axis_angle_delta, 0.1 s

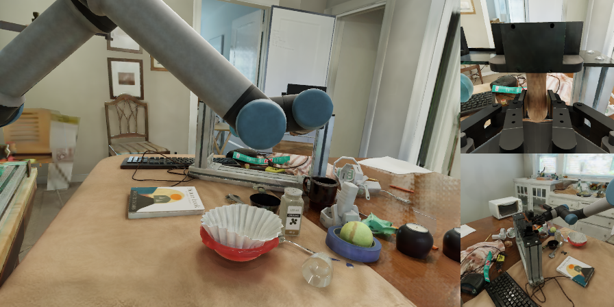R 832 139 226, 32 92 -22, 94 -33 -1, 26. Camera 478 -619 312, 21 95 -22, 98 -20 8

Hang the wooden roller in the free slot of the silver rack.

position: 0.6 1.4 0.0; rotation: -0.92 0.32 0.24 0.2; gripper: 0.0
